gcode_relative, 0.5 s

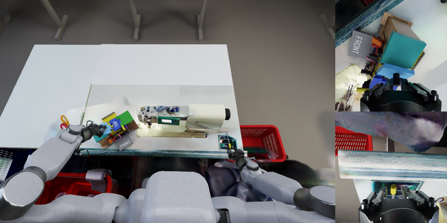R 366 -397 13, 67 6 -74, -9 100 0, 31. L 430 380 179, 51 -15 -85, 51 85 15, 15. Camera 59 -20 1171, 43 3 -90, 2 -100 -2

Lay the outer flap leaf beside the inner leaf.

T1 G91 G1 X0.2 Y-0.5 Z-0.2 A0.1 B0.0 C0.1 S0.0
T2 G91 G1 X0.0 Y0.0 Z0.0 A0.0 B0.0 C0.0 S0.0
